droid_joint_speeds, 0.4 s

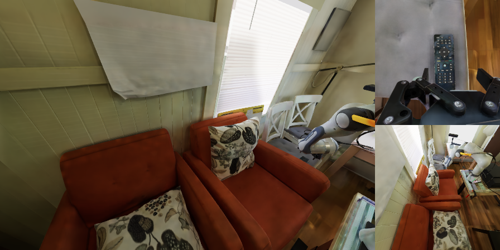R joints -40 71 -20 -88 3 176 -133, 360 -631 -176, -3 -43 -90, -100 5 1, 88. Camera 256 663 548, 73 -45 -52, -50 -86 3

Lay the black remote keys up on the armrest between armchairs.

[0.00, 0.00, 0.00, 0.00, 0.00, 0.00, 0.00, 0.00]
